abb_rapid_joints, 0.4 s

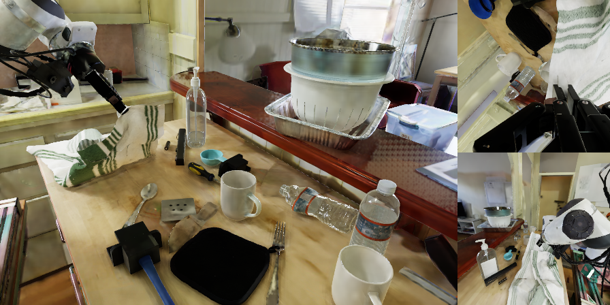R joints 9 -22 39 -150 -43 110 82, 360 122 231, 40 -71 -57, 40 70 -59, 9. Camera 279 -601 473, 40 80 -45, 90 -44 4
MoveAbsJ [9.3,-21.9,38.5,-150.1,-43.3,109.9,81.9], vmax, fine, tool0;
g_MoveTo 8.9;

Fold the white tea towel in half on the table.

MoveAbsJ [11.8,-22.0,46.8,-146.7,-46.0,102.6,85.5], vmax, fine, tool0;
g_MoveTo 0.0;
